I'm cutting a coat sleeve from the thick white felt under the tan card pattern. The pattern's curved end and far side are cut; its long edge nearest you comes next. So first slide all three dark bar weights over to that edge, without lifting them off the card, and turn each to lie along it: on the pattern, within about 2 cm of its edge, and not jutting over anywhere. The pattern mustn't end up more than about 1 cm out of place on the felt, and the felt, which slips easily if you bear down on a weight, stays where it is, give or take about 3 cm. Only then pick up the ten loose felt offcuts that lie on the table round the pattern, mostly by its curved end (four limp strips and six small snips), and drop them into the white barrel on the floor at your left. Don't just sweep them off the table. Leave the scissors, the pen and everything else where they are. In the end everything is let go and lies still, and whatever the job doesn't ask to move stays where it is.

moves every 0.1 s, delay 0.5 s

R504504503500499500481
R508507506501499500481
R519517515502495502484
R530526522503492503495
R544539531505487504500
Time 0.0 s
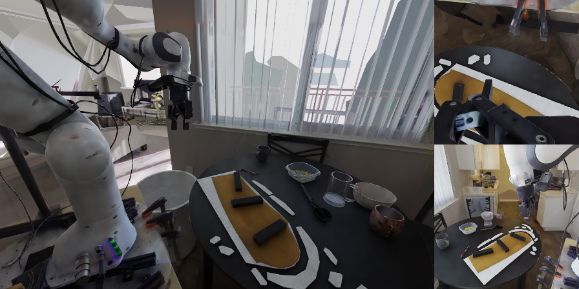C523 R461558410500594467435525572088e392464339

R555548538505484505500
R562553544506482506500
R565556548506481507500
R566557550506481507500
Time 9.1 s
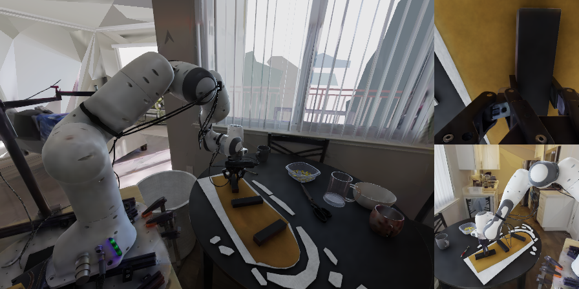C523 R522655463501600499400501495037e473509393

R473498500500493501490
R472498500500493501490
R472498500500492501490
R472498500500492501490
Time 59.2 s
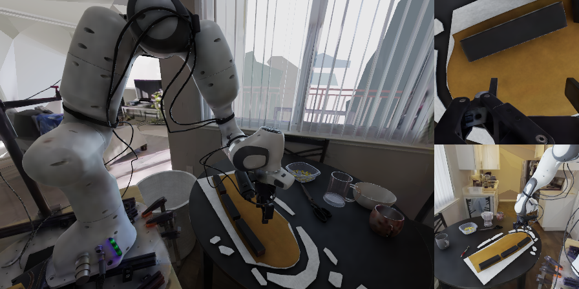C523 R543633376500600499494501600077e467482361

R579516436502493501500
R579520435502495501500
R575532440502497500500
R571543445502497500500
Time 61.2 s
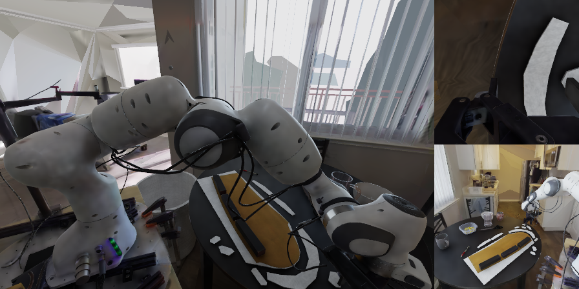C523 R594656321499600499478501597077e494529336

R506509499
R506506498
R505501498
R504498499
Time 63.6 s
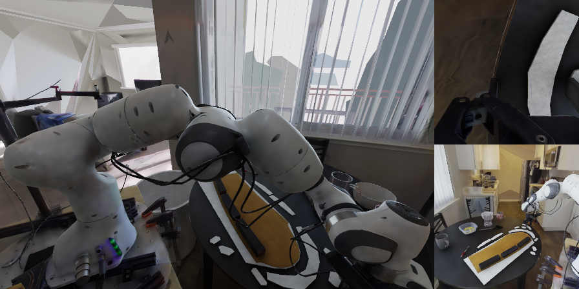C523 R596659321499600501476499597077e494534335

R499500500500500500460
R499500500500500500468
R500500500500500500471
R500500500500500500471
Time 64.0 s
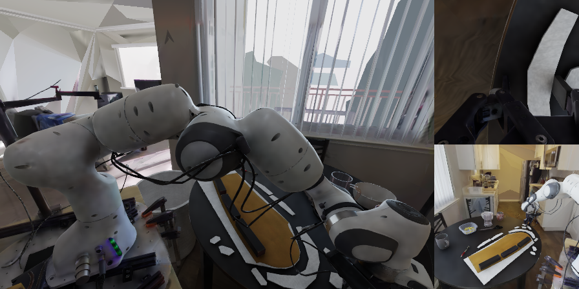C523 R597658321499600501476499597048e494534335

R500500500500500500471
hold
hold
hold
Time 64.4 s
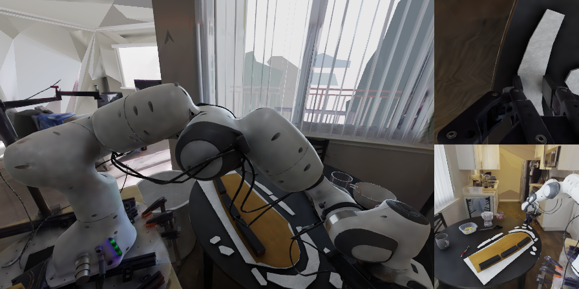C523 R596658321499600500476499597028e494533335

hold
R500492500
R500484500
R500460500
R500439500
R488426515
R475422531
R457438553
R444455569
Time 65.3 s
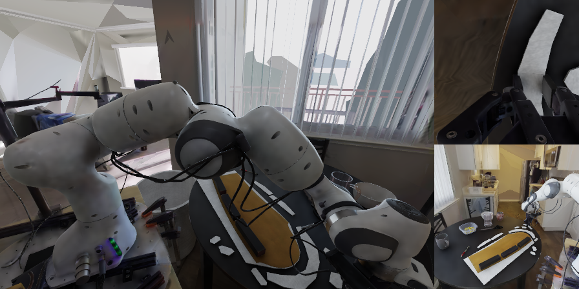C523 R596657321499600500476499597028e494531335

R437475578
R436487580
R437494578
R440495575
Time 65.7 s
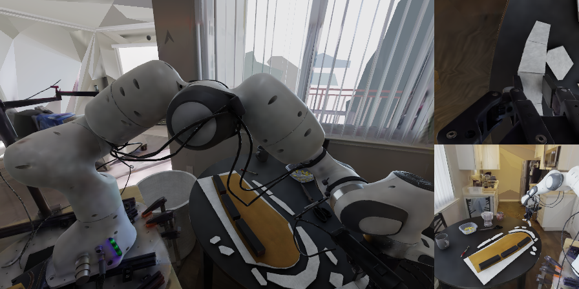C523 R596638324501600500475500597028e491517338

R443494573
R446492573
R449491573499501497490
R451491574500501497490
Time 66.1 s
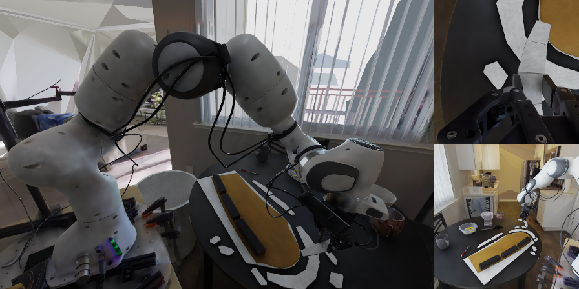C523 R580630348498600500475499597028e483499347

R452491574500501497490
R453492575500502497490
R454492575500502497490
R455493576500502497490
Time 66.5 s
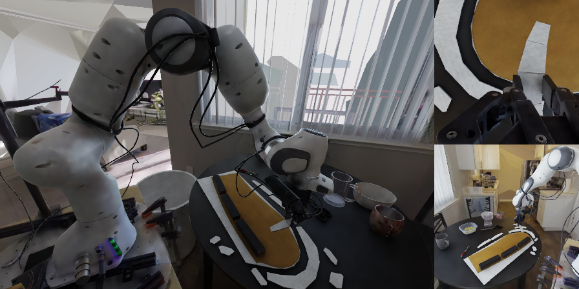C523 R562631372497600500475499597028e475490356

R456493576501501497490
R458493577501501497490
R458493577501501497490
R459494578501502497490
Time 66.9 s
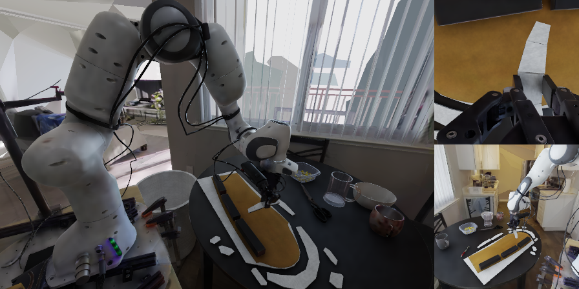C523 R545630395497600500475500597028e468484365

R459494579501502497490
R459495580501502498490
R458495580501502498490
R458495581
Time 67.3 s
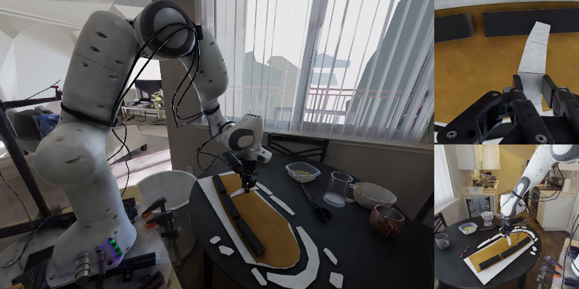C523 R528630418497600499475500597028e462482374

R455497580
R452499579
R448502576
R446504575
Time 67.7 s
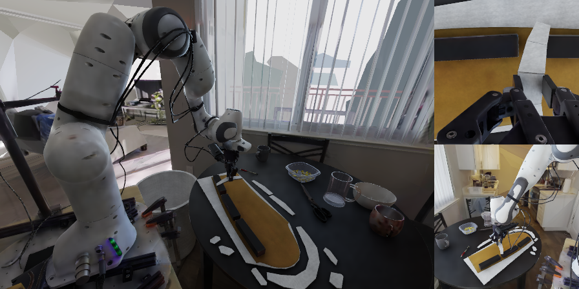C523 R512629440498600499475501597028e455482382

R443504572
R441504571
R437504568
R435504567
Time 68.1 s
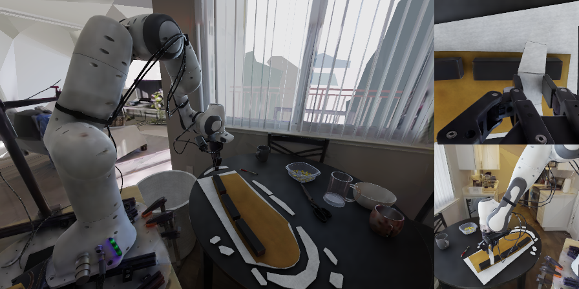C523 R494627462499600500475500597028e448482390

R432505563
R430505561
R432505556
R434505553
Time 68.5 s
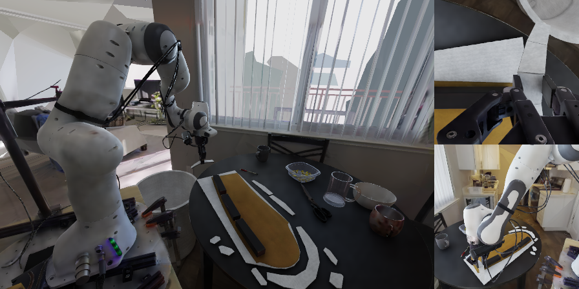C523 R473627480499600500475500597028e441485398

R451505544
R466505536
R486505526
R498504520
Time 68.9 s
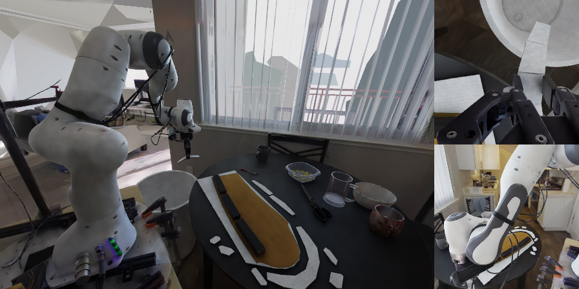C523 R450627495499600500475500597028e433488405

R504504516
R505503515
R504503514
R504503513
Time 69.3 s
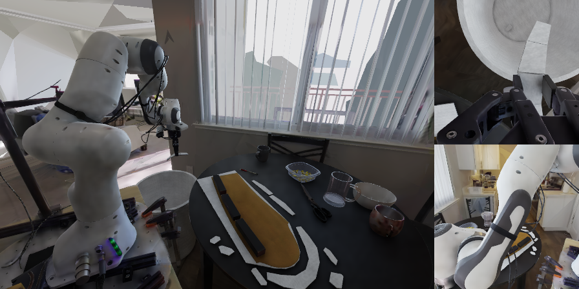C523 R432628504499600500475500597028e427491409

R503502514
R502500513
R500498510
R499497505
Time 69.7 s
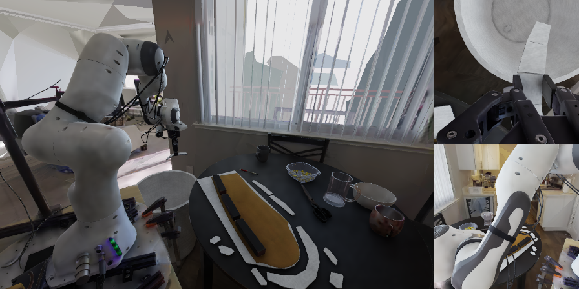C523 R432628505499600500475500597028e426492410

R498497502
R499498499
R499499498
R500499497
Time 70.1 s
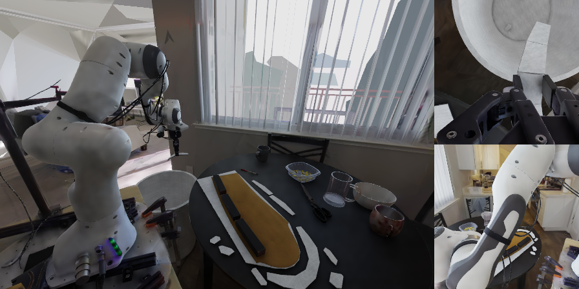C523 R433629507500600499476501597028e427495412

R500499497
R500499497
R500499497
R500499497
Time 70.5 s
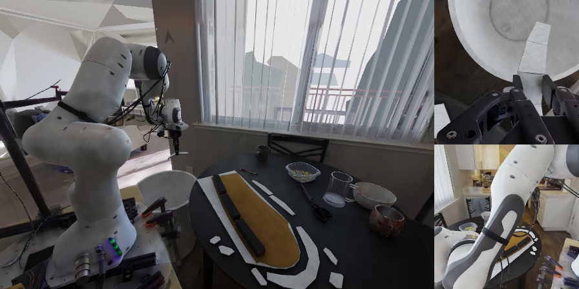C523 R433629509499600499477500597028e427495412

R500499497
R500499497
R500499498
R500499498
R500498499
R500498499
R500498500
R506498494501499500540
R512499488501499500540
R528500470501496500540
R542501457502494500540
R555501442502492500530
R562501434502491500520
R564499429502490500510
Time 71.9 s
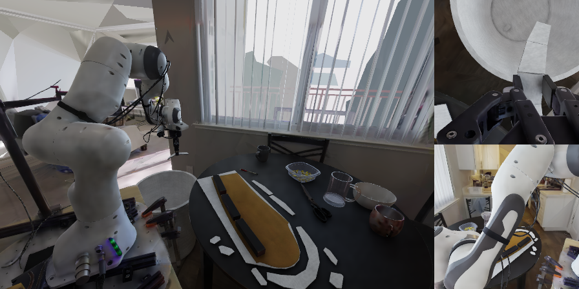C523 R433629507499600499477501597032e428494412

R562498429502490500500
R560498430502490500500
R559498431503489500500
R560498433503489500500
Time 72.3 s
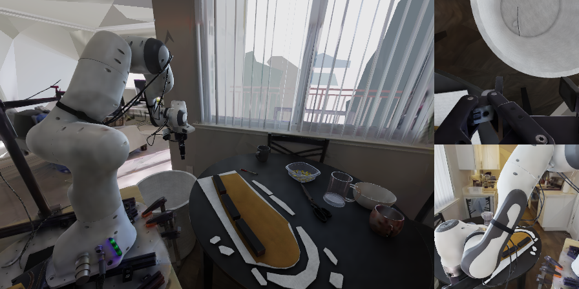C523 R446630495500600498473502596071e433490406

R561498434503489500500
R562498435503489499500
R562498436503489499500
R562498437503489499500
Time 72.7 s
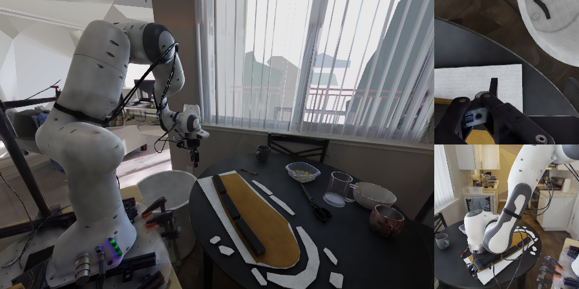C523 R467631473499600498465502594077e441483396

R564499438503490499500
R565499438503490499500
R566500439503490499500
R567500440503489498500
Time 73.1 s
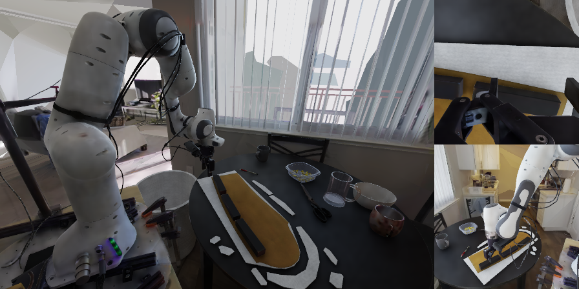C523 R486632450499600498456501590077e448480386

R568501440503489498500
R570502442502489498500
R573503443502489498500
R574506442502489499500
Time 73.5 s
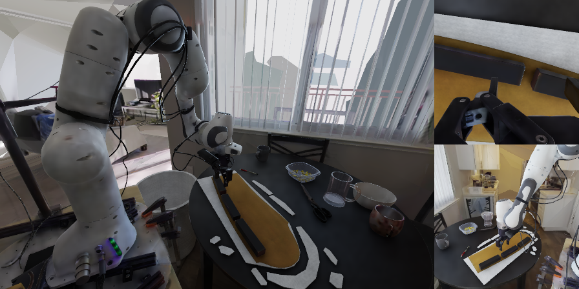C523 R505632428498600498448501586077e455478377

R575509441501490500500
R576512440501490501500
R577513440501490501500
R578513441501489501500
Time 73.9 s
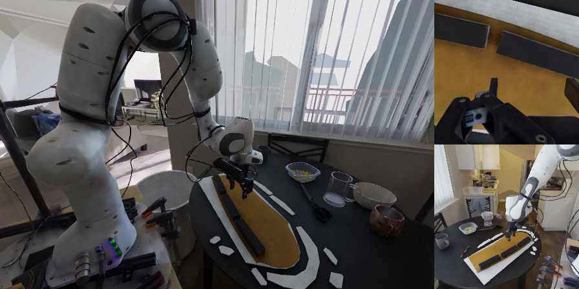C523 R524631407499600499441500580077e461479366

R579514441501489501500
R580514440501491500500
R580515440501492500500
R581518439501494500500
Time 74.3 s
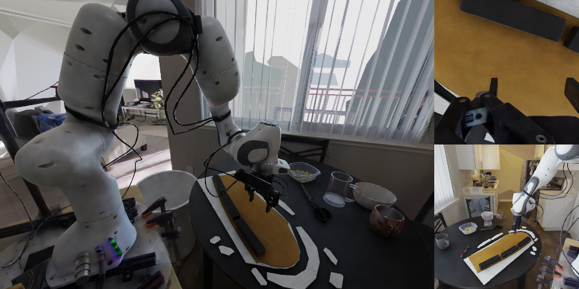C523 R543631386500600500434500575077e467482357

R581522438501495501500
R577533443500497501500
R573544447
R557555464
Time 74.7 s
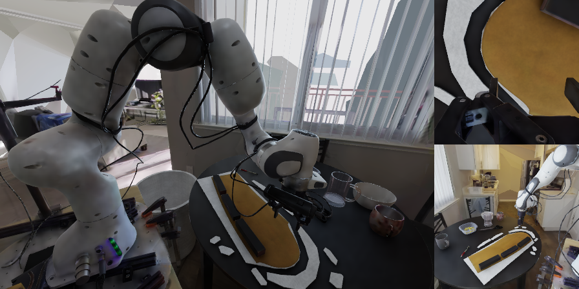C523 R562631365500600500428500569077e475489348

R543561478
R529557491
R521550498
R517538500
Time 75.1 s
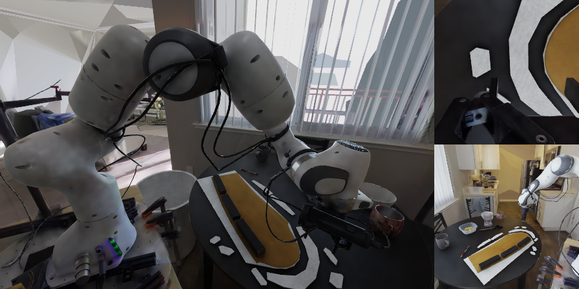C523 R581633345499600500426499567077e483501340

R515529500499497499500
R514523500499497498500
R513520499499497498500
R512518499499498498500
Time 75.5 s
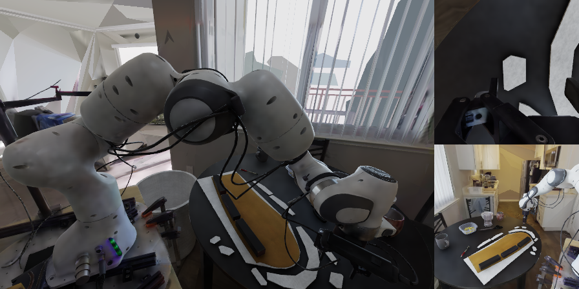C523 R590647337499600501426498567077e490516337

R511517499499498498500
R511515500499498498500
R510514500499498498500
R511512500499498498500
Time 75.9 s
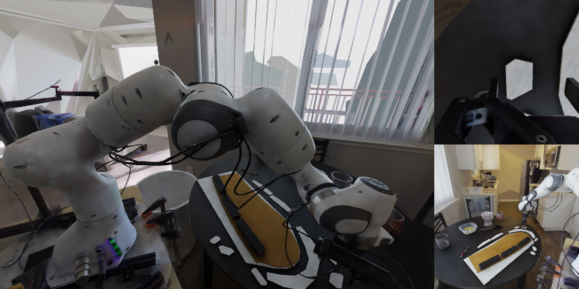C523 R591653337498600502426497567077e492523336

R510512500498498498500
R510511500498498498500
R510512500498498498500
R509511499499498498500
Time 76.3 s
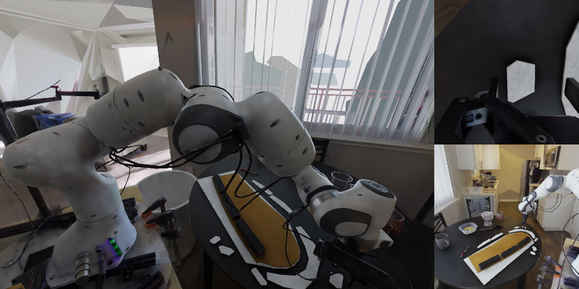C523 R591655337498600502426497567077e493524336

R508508499
R506504498
R504500498
R502498499
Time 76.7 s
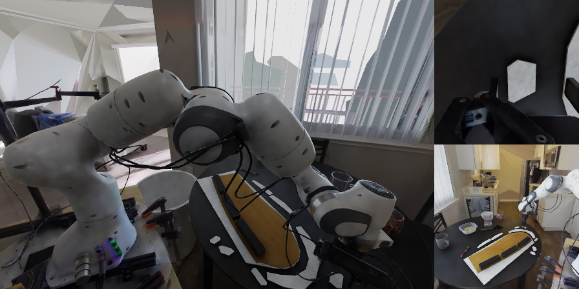C523 R591656338498600502426498567077e493525337

R500497500
R498498501
R497499502
R497499502
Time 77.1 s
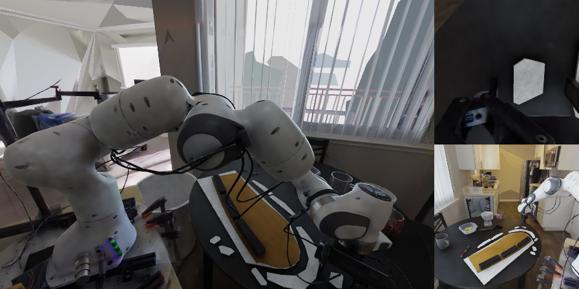C523 R593659337499600500424499566077e494529338

R497499502
R497499501
R497499501
R497499501
R497499501
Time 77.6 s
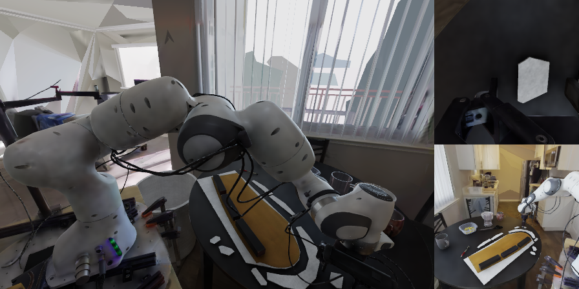C523 R594658337500600500425500566077e494529338

R497499501
R498498500
R499498500
R499497500
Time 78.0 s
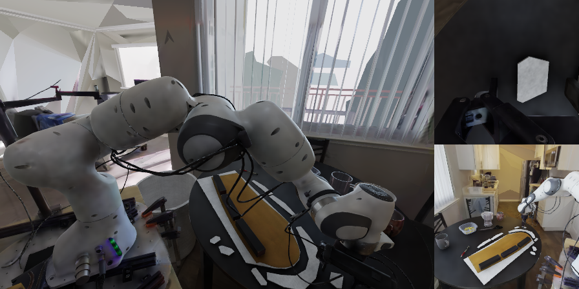C523 R594659337500600501425499566077e494529338

R499497500
R499497500
hold
hold
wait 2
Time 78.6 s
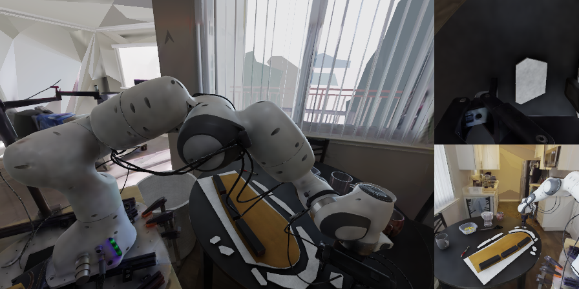C523 R594659337500600501425499566077e494529338

hold
hold
R501503500
R501505499
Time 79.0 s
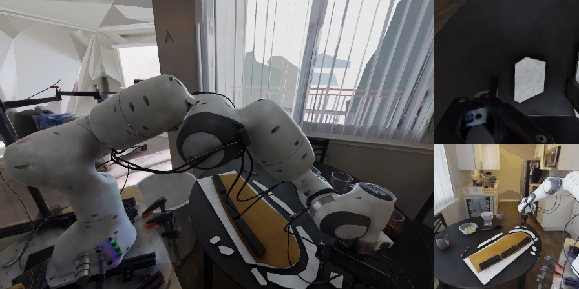C523 R594658337500600501425499566077e494528338

R501504499
R501503499
R502503500
R502503500
R502503500
R502503500
R502503500
R502503500
R502503500
R502503500
R502503500
R502502500
R502502500
R502501500
R502501500
R502500500
R502500500
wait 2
